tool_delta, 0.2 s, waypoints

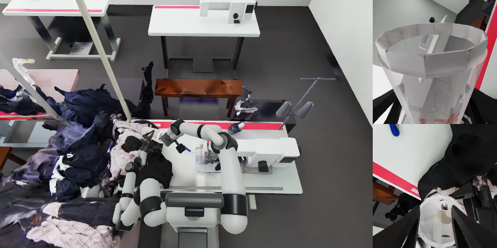R -113 1090 556, -24 94 24, -72 -1 -69, 38. L -196 1134 610, 50 5 86, 35 90 -25, 72. Camera 1349, 0 85 52, 100 0 0

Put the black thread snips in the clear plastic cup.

R501496500501500500502 L507494496504496499496
